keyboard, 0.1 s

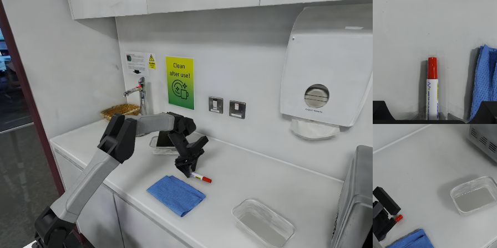R 2 578 756, 48 85 -23, -54 8 -83, 42. Camera 597, -1 42 91, 100 2 0

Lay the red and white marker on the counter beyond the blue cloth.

> x1
